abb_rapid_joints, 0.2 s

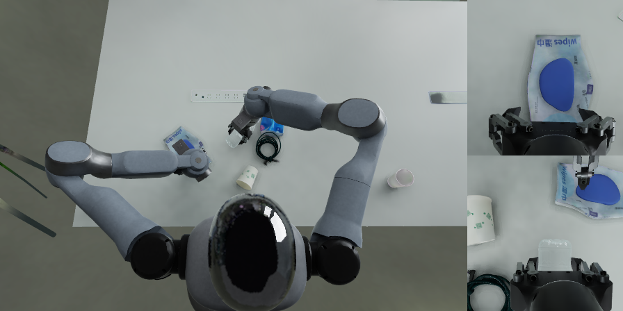R joints -142 -72 85 82 30 -1 -49, 460 23 70, -10 25 -96, 68 72 12, 55. L joints 153 40 -90 -124 -150 -37 -70, 365 209 48, 29 18 -94, 65 -76 5, 100. Camera 28 31 1227, 30 0 -96, 1 -100 1
T_ROB_R: MoveAbsJ [-142.0,-72.0,85.2,82.4,30.1,-0.7,-49.3], vmax, fine, tool0;
T_ROB_R: g_MoveTo 54.9;
T_ROB_L: MoveAbsJ [153.0,39.7,-90.0,-124.5,-150.3,-36.6,-69.9], vmax, fine, tool0;
T_ROB_L: g_MoveTo 99.7;

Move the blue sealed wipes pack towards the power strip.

T_ROB_R: MoveAbsJ [-139.0,-64.4,83.3,88.8,24.4,8.3,-48.0], vmax, fine, tool0;
T_ROB_R: g_MoveTo 14.9;
T_ROB_L: MoveAbsJ [156.6,41.4,-90.0,-119.6,-150.5,-37.4,-66.8], vmax, fine, tool0;
T_ROB_L: g_MoveTo 100.3;
